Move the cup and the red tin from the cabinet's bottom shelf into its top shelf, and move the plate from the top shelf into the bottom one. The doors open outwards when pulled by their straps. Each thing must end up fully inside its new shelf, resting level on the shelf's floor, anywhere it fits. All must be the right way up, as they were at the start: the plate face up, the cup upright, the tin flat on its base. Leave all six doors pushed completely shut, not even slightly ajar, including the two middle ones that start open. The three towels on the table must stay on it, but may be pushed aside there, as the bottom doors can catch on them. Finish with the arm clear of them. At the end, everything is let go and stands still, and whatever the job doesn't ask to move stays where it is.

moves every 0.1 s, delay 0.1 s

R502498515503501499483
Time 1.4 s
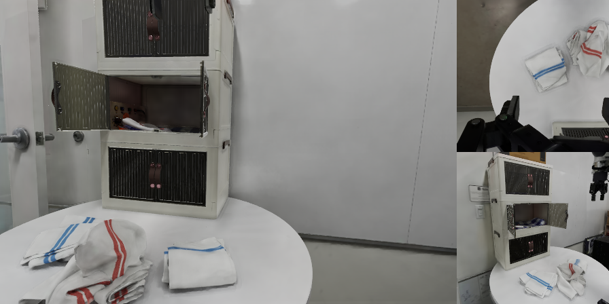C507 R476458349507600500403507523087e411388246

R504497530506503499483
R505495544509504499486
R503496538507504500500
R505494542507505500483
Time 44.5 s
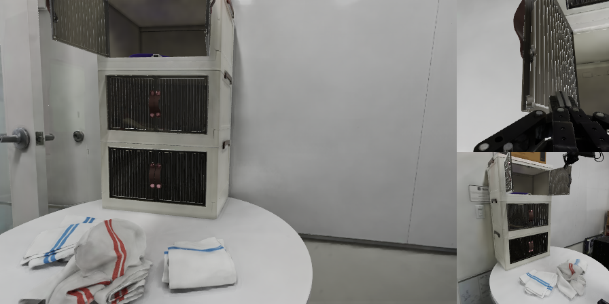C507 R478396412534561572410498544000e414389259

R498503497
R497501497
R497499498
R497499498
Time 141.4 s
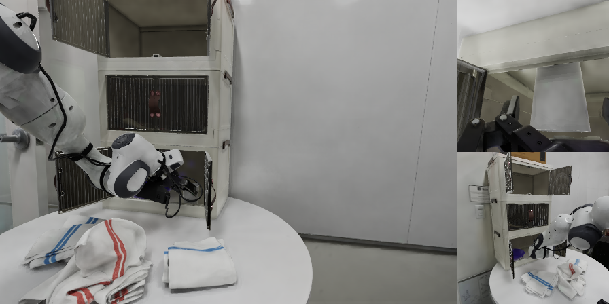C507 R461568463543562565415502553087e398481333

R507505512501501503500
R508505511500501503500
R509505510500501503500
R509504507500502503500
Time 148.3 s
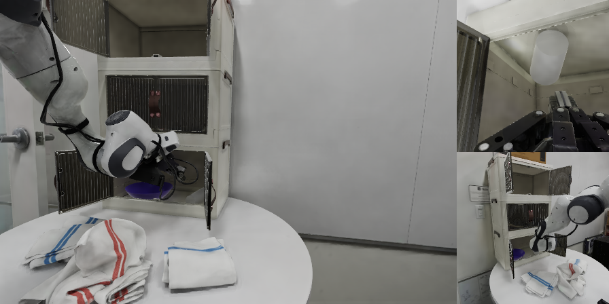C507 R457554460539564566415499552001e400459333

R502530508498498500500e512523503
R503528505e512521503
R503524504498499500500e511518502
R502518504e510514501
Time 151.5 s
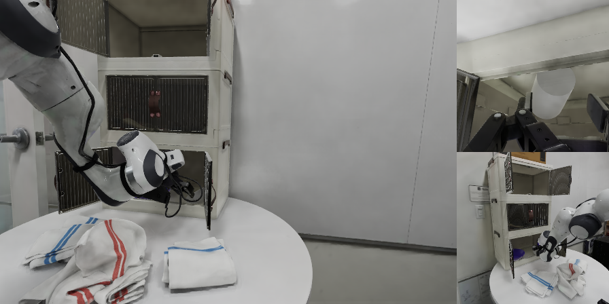C507 R460571464539567564414500552070e407475334

R506517517502499499512
R505516517
R503515516
R502512514
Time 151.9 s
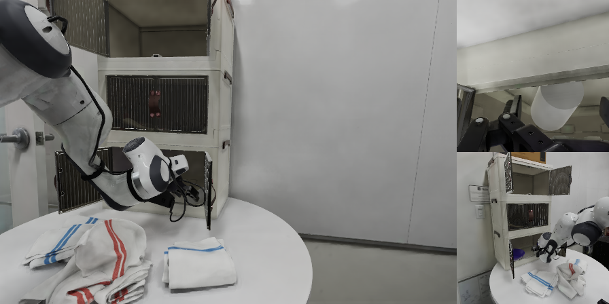C507 R462575467538567564414500552082e411482333

R500511513501499499500
R499510513
R499509512
R498506510
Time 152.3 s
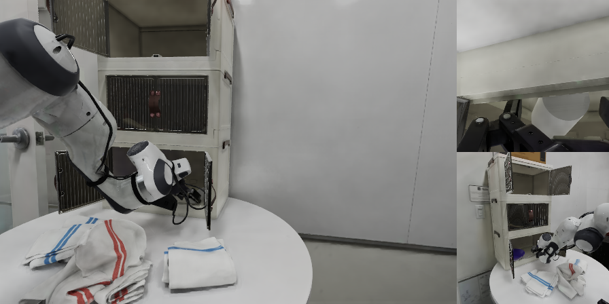C507 R464578469539567563415500552082e415489331

R498507510501498500500
R498508509
R497507509
R495506507
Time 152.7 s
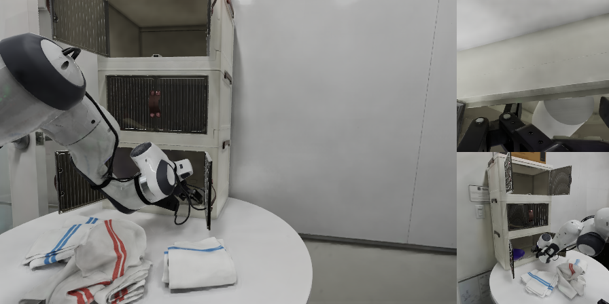C507 R465579471538568563415500552082e418494329

R493505505
R492505504
R491504503
R492503503500498499460
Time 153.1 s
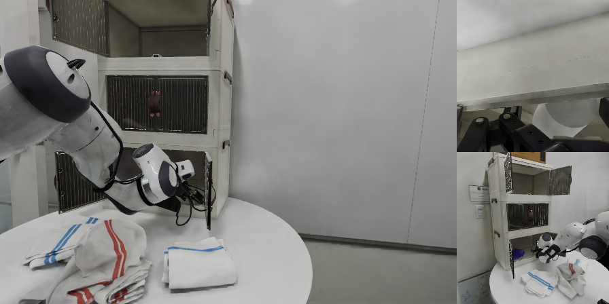C507 R465580471538568563415499552082e421498328

R494502502500499499460
R497501502500499499460
R500500501500500499460
R501499500500500499460e503499500
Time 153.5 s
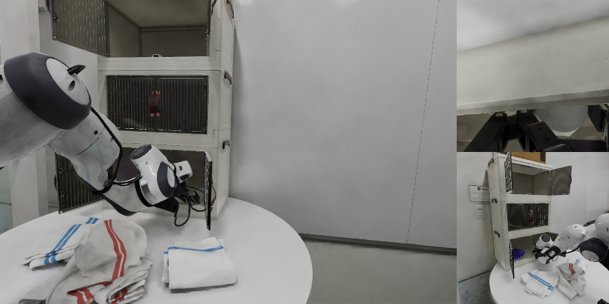C507 R463580472537567564414500550055e421500327

R501502498500501500460
R501502498500501500460
R500500499500500501460
hold
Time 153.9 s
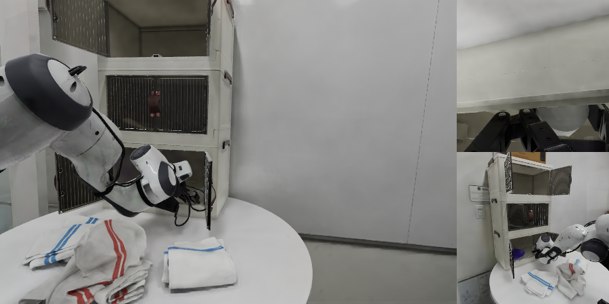C507 R464580472538567564414500551055e422500327

hold
hold
hold
hold
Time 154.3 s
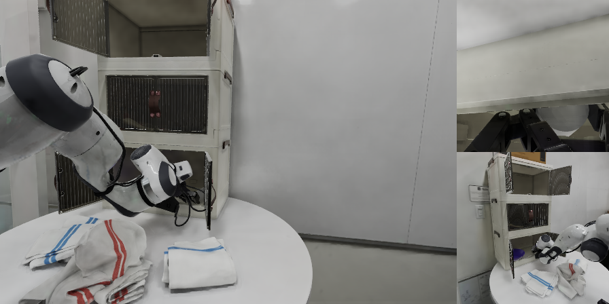C507 R464580472538567564414500551055e422500327

hold
hold
hold
hold
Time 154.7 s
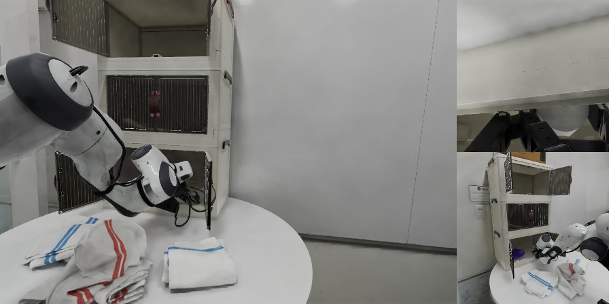C507 R464580472537567564414499551055e422499327

hold
hold
hold
hold
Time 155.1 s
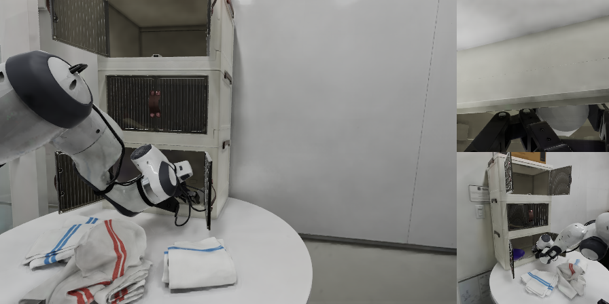C507 R464580472537567564414500551055e421499327

hold
hold
R499492500501500500490
R498484498502500499490
R498476497503501499490
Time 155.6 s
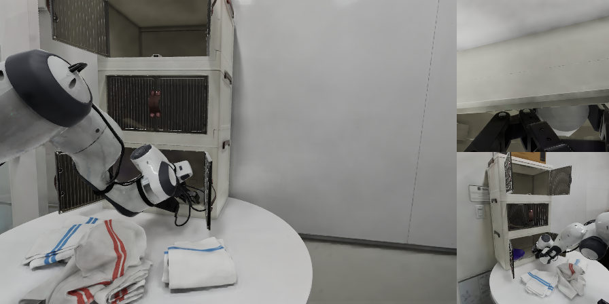C507 R463580472537567565413500550055e420496328

R499470496503501498490
R501465495502502498490
R504464494503503498490
R505472494502503499490
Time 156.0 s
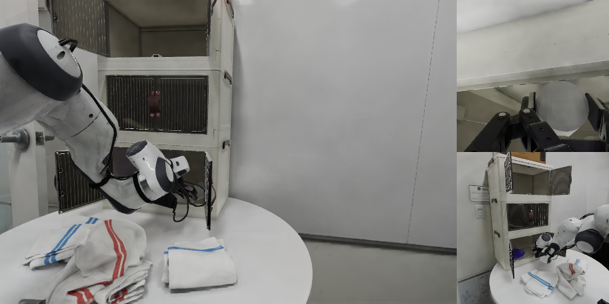C507 R461573472538564567413501548055e415487332

R506481494502503500490
R507489496501503501490
R507492497502503501490
R507493499502502501490
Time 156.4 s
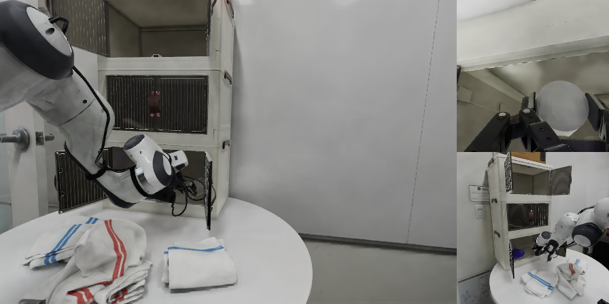C507 R461570470539564566413502549055e412481333

R506493501502502501490
R504493502
R503494502
R502496502
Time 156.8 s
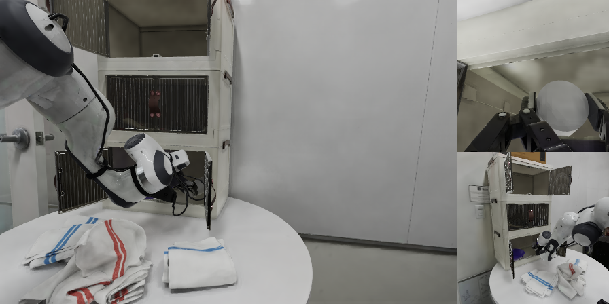C507 R462568470539564567414500550055e411481333

hold
hold
hold
hold
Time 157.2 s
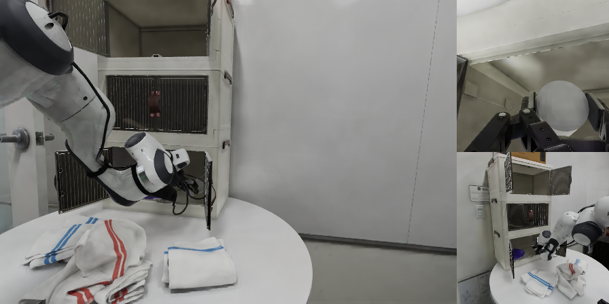C507 R463568470539563567414500551055e410479333

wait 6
R494491490500501500490
R487480479500502500490
R481477467500505500490
R476478457499507501490
R478483456498508501490
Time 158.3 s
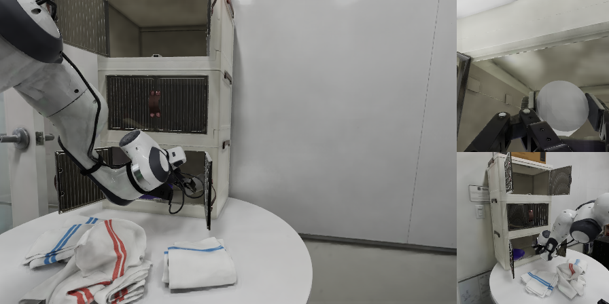C507 R459564466541562567415500553055e403474333

R477489451498508501490
R479492448498509501490
R483494451498508501490
R481494450498508502490
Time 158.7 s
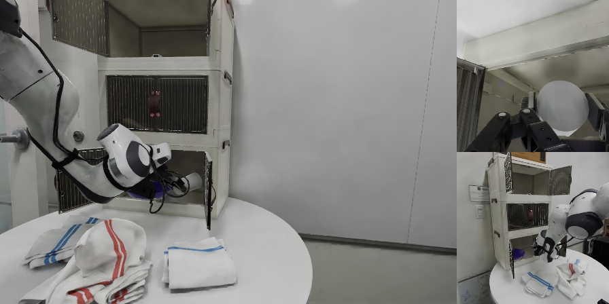C507 R452562455546563562420500559055e388465331

R480494449499509502490
R482493454499508502490
R479493453499508502490
R478494452499508502490
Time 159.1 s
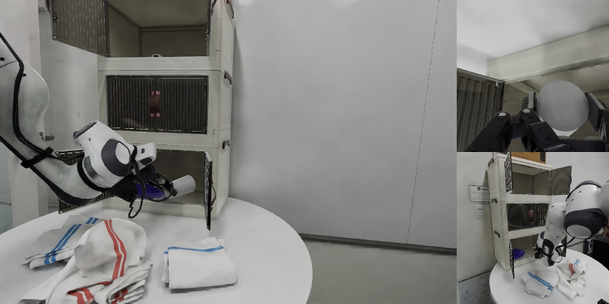C507 R446562443551564558425500566055e376461327

R480495456498508502490
R478502456498509502490
R476509457498511502490
R481510465498509502490
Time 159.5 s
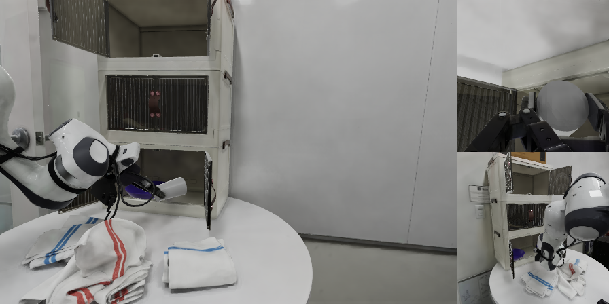C507 R440562432554565554430499572055e364459321

R480518471498510501490
R481526475498510501490
R489523483498508500490
R487528485499508499490
